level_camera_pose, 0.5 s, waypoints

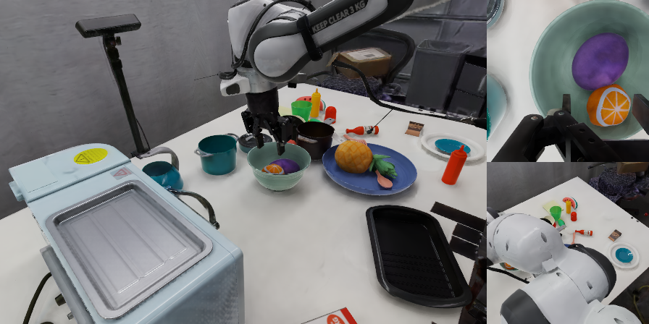R 61 391 680, 17 98 5, 72 -9 -69, 65. Camera 512, -1 54 84, 100 3 0
R515598420517598505572491431065

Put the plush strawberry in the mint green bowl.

R527597445507599491511490401069
